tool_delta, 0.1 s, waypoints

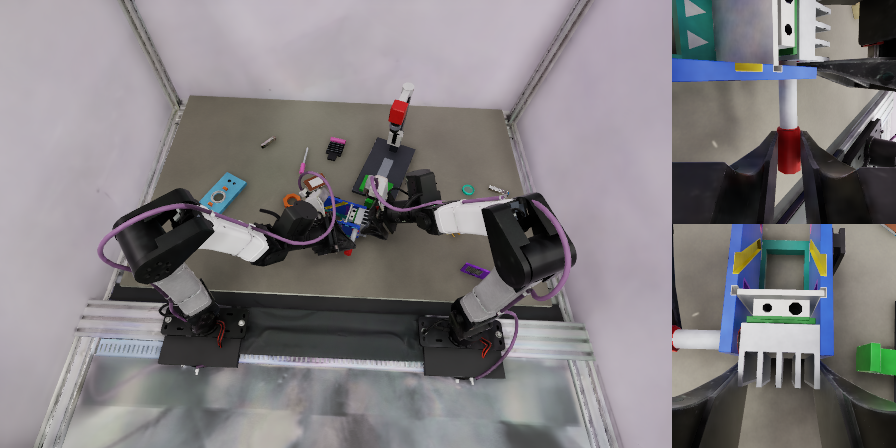R 95 821 465, -83 51 24, 29 3 96, 50. L 44 811 394, 76 52 40, 62 -76 -19, 18. Camera 869, 1 87 49, 100 -2 0

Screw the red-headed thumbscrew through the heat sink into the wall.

R497497500500500500486 L509501508500499501486
